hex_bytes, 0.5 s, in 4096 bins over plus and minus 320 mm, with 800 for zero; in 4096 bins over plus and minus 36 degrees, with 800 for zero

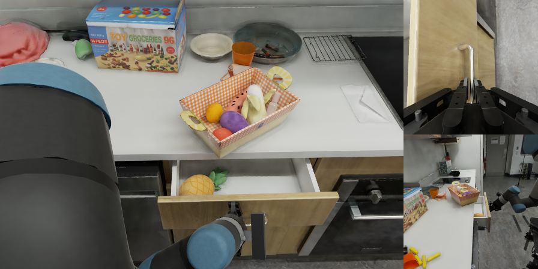R 98 737 357, 30 79 54, 2 56 -83, 8. Camera 822, 0 74 67, 100 0 0

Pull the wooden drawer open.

82689B79B79084B7E2FFF
